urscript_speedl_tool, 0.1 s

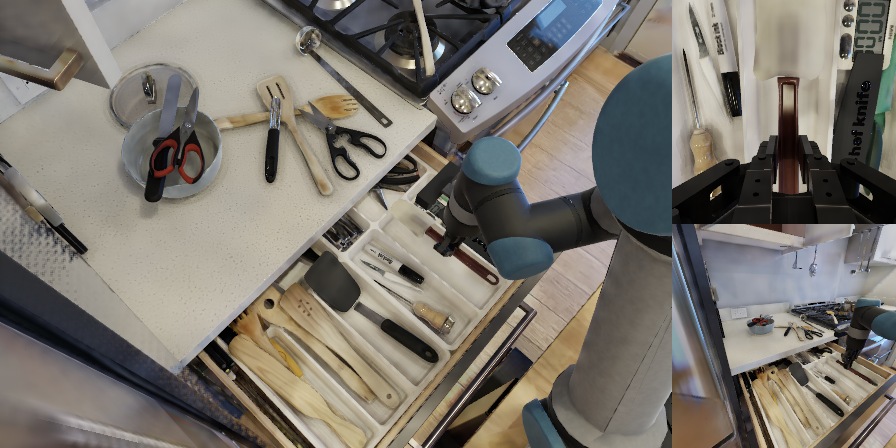R 220 913 413, 0 100 0, 68 0 73, 16. Camera 865, 0 89 45, 100 0 0

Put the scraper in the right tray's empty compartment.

speedl(in_tool([0.000, 0.002, 0.183, 0.00, 0.00, 0.00]), a=5)
rq_move(254)
